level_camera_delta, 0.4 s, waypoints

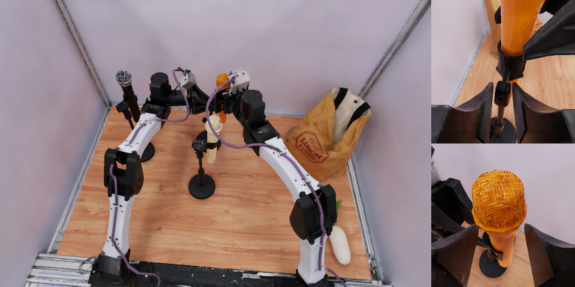R 39 657 649, -44 5 90, 90 0 44, 66. L -1 725 663, 100 0 8, 8 0 -100, 25. Camera 1002, 2 83 56, 100 -2 0

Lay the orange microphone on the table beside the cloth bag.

R498493500502501501460 L500511500495501501482
